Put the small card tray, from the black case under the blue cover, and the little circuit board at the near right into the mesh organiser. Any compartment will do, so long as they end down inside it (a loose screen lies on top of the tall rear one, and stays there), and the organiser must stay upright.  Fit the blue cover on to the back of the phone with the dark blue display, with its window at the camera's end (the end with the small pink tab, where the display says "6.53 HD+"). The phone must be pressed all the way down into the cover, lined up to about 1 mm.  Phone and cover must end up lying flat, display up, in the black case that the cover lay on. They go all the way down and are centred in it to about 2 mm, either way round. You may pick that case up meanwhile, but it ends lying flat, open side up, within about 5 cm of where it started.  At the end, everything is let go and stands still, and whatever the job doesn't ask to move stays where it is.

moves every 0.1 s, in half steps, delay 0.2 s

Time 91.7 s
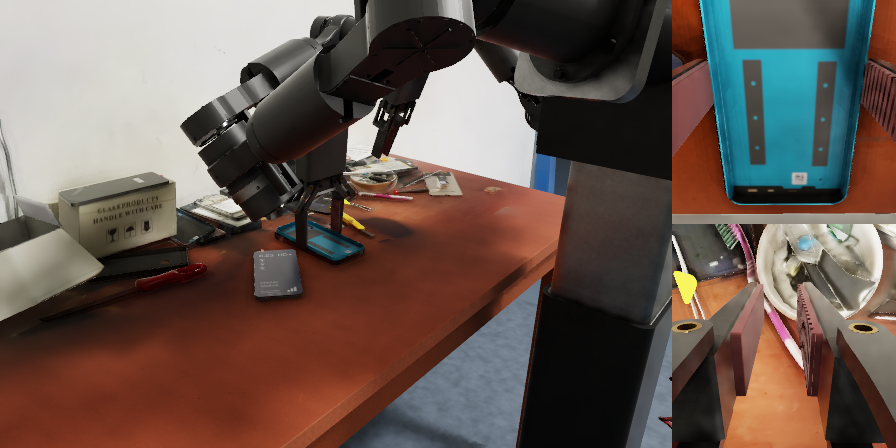C523 R522595565474594523566500576019e600567540 L492620503498600501571501571076e464549431

L500500500500500500509
L500500498500500500509
L500502498500500500508
hold
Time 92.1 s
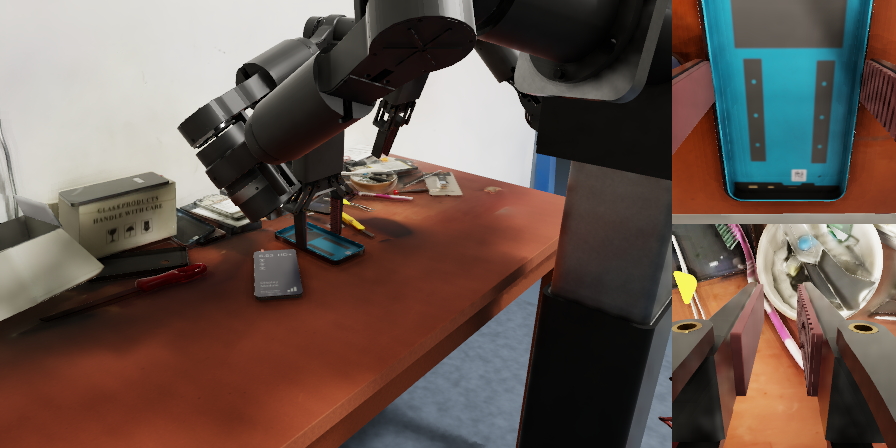C523 R522595565474594523566500576019e600567540 L491620503500600501570499571080e463549430

hold
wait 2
L498488500
L496476498
L494472499
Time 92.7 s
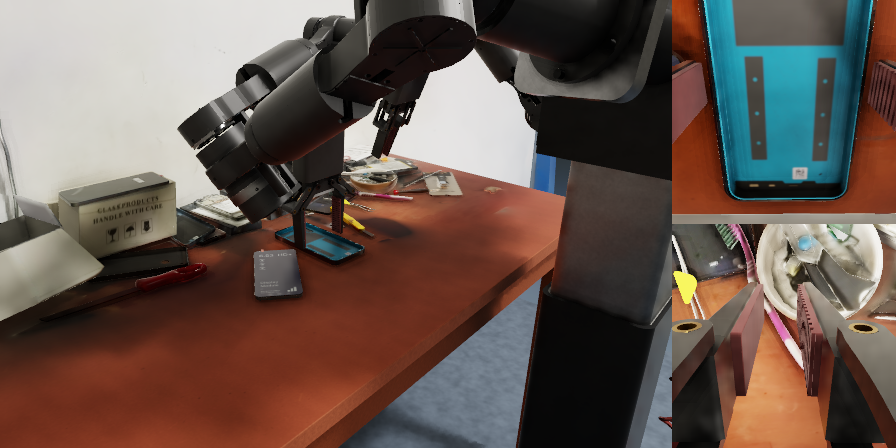C523 R522595565474594523566500576019e600567540 L492620503500600501570500571084e463549430

L492472499
L494478501
L498488500
hold
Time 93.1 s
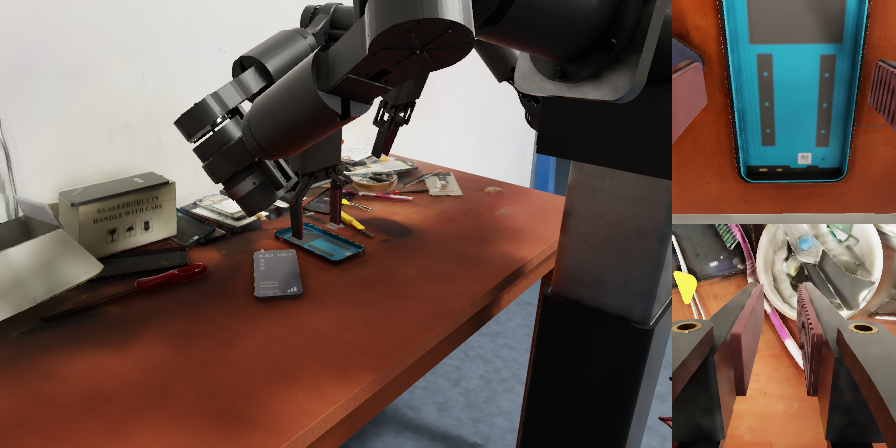C523 R522595565474594523566500576019e600567540 L490615502500600501571500571084e462547431

hold
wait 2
L494500497500504500500e493498493
L480502484502514500500e478494476
L465502465502528500500e457488454
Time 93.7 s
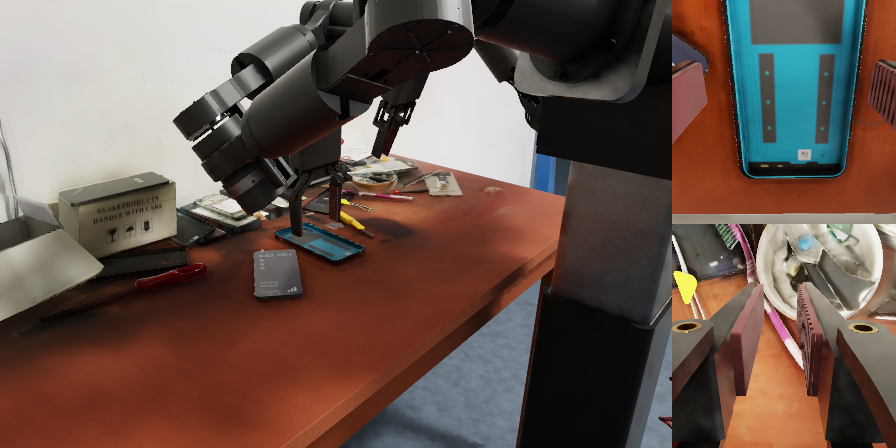C523 R522595565474594523566500576019e600567540 L490614502500600501571500570084e461547430

L453504446502538502500e446480435
L447504429502544502500e438474421
L448504415498548502500e438468413
L455506410496546502500e446464417
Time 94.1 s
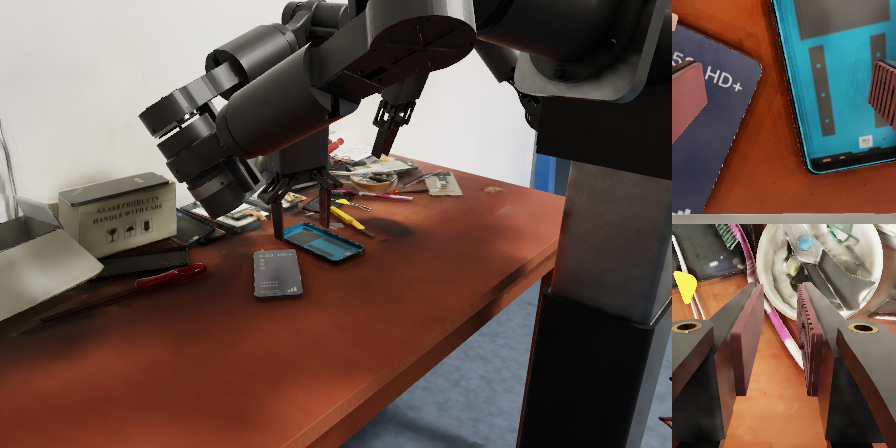C523 R522595565474594523566500576019e600567540 L483614494500600503586498551084e453543421

L464504415496540502500e454464420
L475504428496530500500e468468435
L486502453498518500500e482480459
L492500479500506500500e492492481
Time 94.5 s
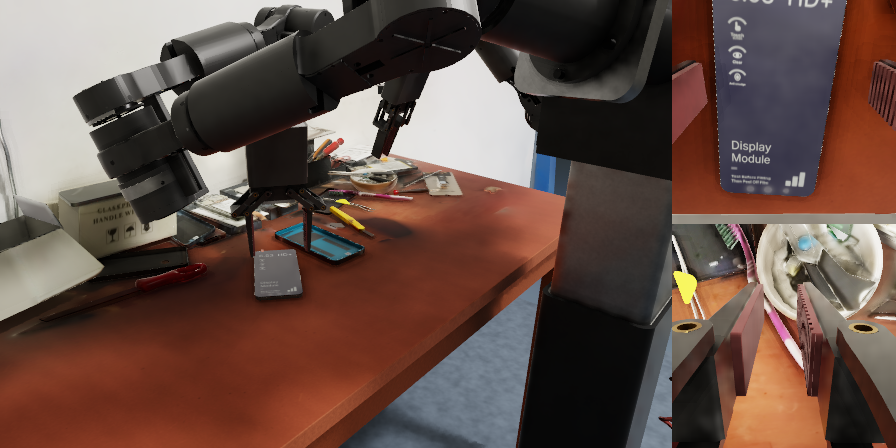C523 R522595565474594523566500576019e600567540 L475615477500600501598500520084e443537406

L499502494
hold
hold
hold
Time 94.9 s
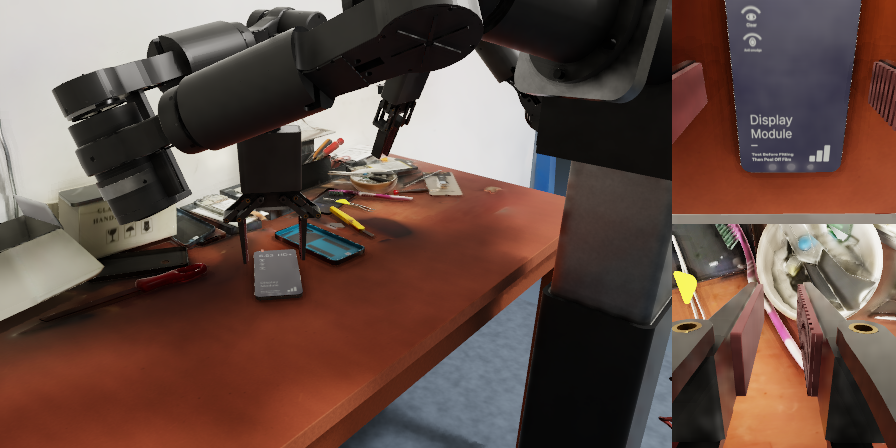C523 R522595565474594523566500575019e600567540 L474615473500600500599500515084e441535401

L500510504e502504504
L503528506e507512505
L505532506e507512505
L504518502e504506504
L500504502
L500500500
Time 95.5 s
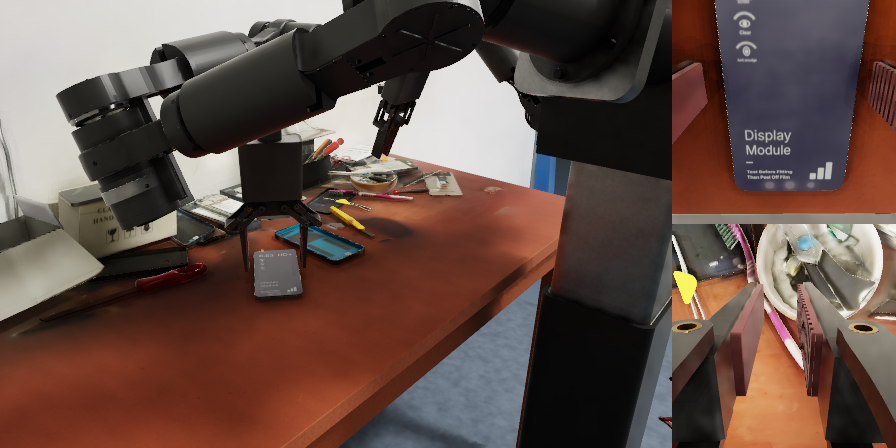C523 R522595565474594523566500575019e600567540 L474619473500600500599500515084e441536401

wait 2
L500504502
L500508502
L502510500
L502510500
L502506500
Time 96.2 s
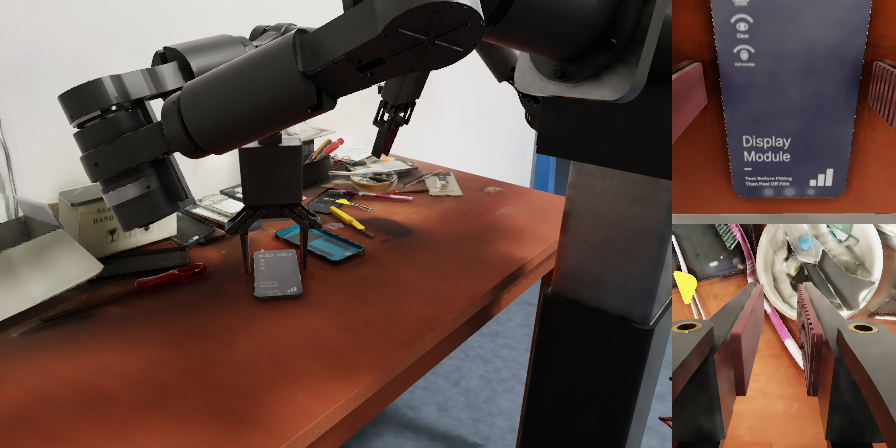C523 R522595565474594523566500575019e600567540 L475621474500600501599500515084e442537401

hold
L500500500500500500495
L500500500500500500495
L502500500500500500495
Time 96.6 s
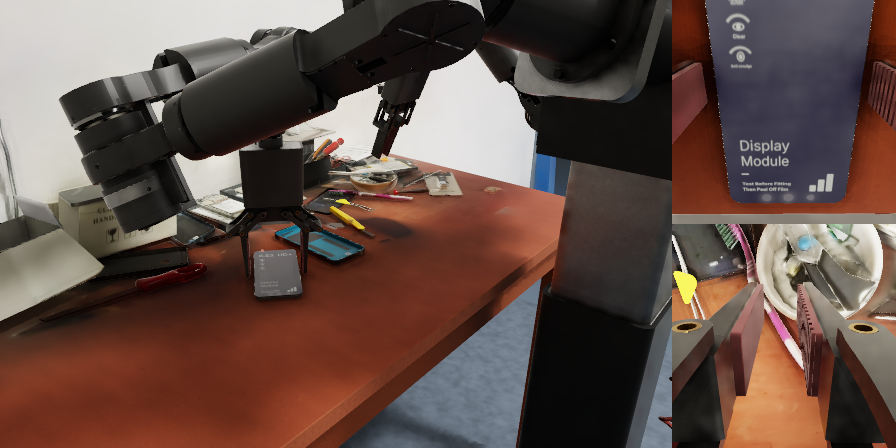C523 R522595565474594523566500575019e600567540 L475622474500600500599500515084e442537401

L500500500500500500492
L500500500498500500492
L500500500500500500493
hold
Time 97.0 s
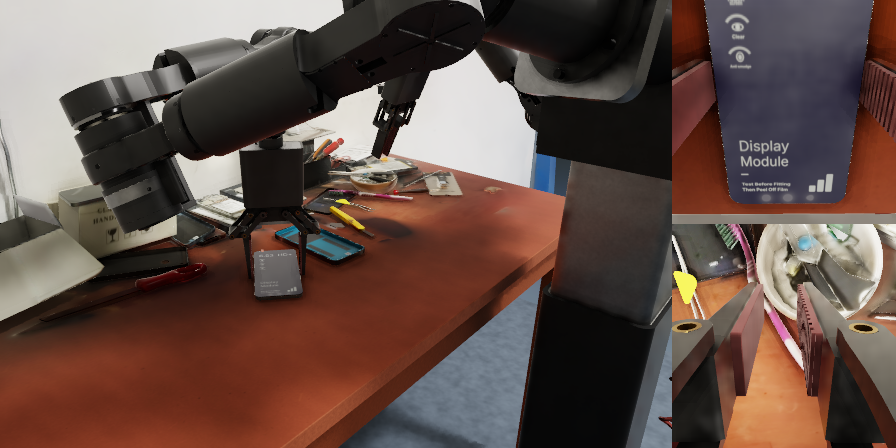C523 R522595565474594523566500575019e600567540 L475622474500600500599500515075e442537401

hold
hold
L500488500500500500507
L500476500
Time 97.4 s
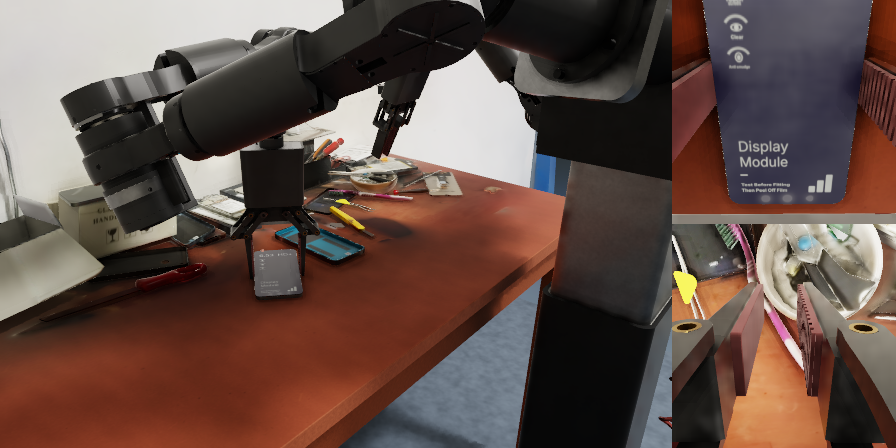C523 R522595565474594523566500575019e600567540 L475622474500600501599500514074e442537401

L500472500
L498470502
L500474502
L500486500
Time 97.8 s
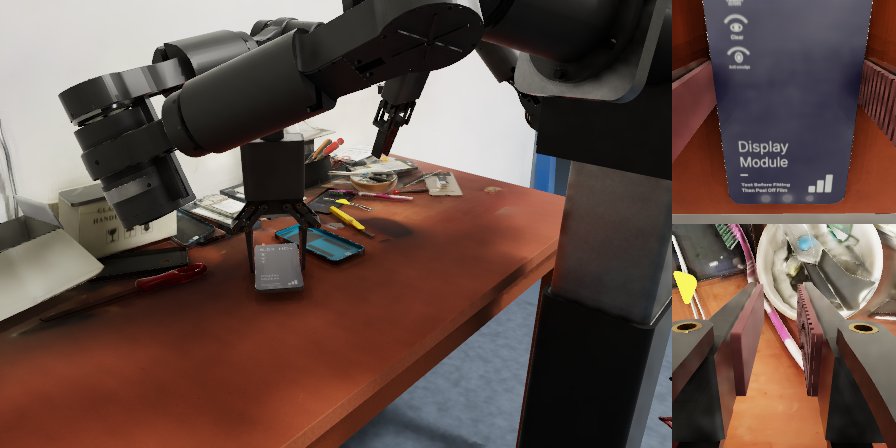C523 R522595565474594523566500575019e600567540 L475618473500600500599500514074e442536402

L500496500e504508502
Le504508502
hold
hold
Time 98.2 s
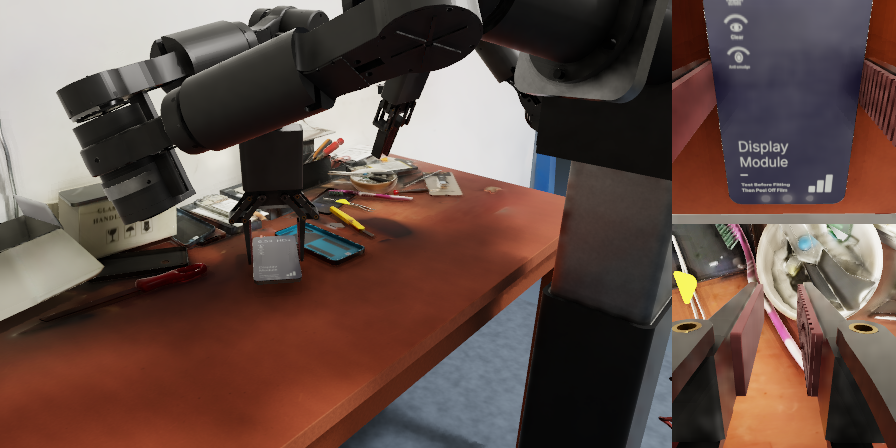C523 R522595565474594523566500575019e600567540 L475615474500600500599500515074e441536402

hold
L499500506500496502500e503504510
L500500526500484504500e511510529
L507500550501470506500e523518554
L512498567501460508500e535522573
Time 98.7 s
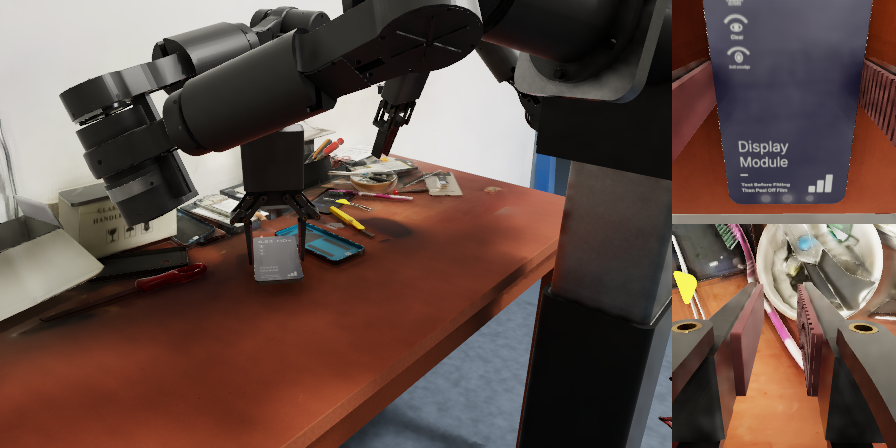C523 R522595565474594523566500575019e600567540 L475615475499600500598501518074e443537404

L519496575503456510500e544522582
L525494576503454512500e552520585
L529492570503456512500e556516583
L530488561503462510500e553512573
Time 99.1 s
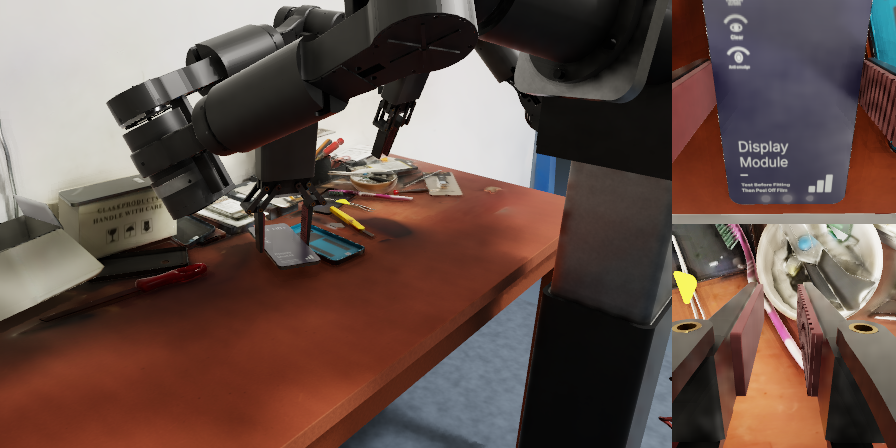C523 R522595565474594523566500575019e600567540 L477615488492600500587507549074e449541418

L524490546503468508500e545506556
L521494528503482506500e529504535
L509496511e511502513
hold
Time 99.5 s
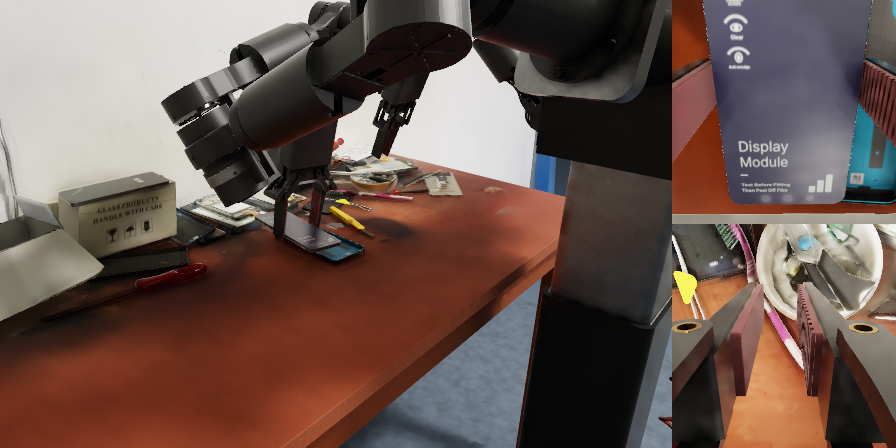C523 R522595565474594523566500575019e600567540 L482613499486599499570511571074e459543431

hold
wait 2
L511506505
L519510510
L519508510
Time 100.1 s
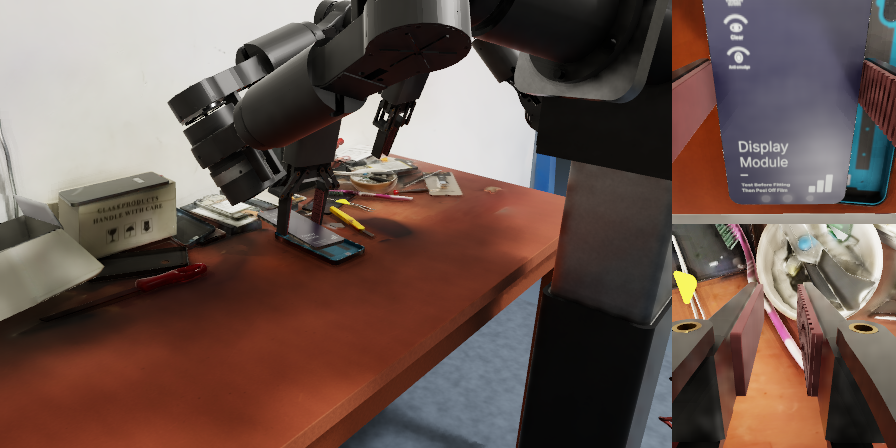C523 R522595565474594523566500575019e600567540 L483613500485599499569511572074e461543433

L519508510
L521510512
L521508510
L515510507
